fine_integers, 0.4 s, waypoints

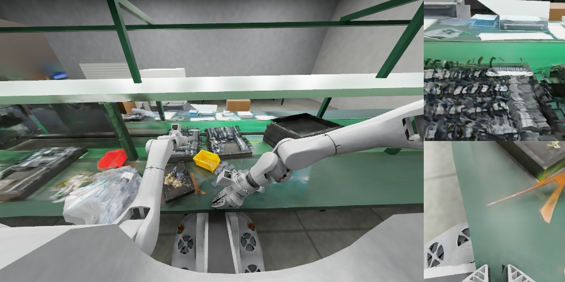R 87 8 13, 13 54 -83, 97 -23 0, 13. L 514 206 121, 90 -3 -44, -3 -100 2, 119. Base. Camera -234 24 570, 84 -1 -54, -3 -100 -2
8679,833,1250,-21220,-16736,-6533,1309,51368,20556,12115,26404,-251,16460,11917,0,0,0

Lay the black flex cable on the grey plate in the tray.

8561,739,1287,-21213,-16707,-6461,0,51376,20557,12128,26407,-251,16455,11917,-17,-15,-5
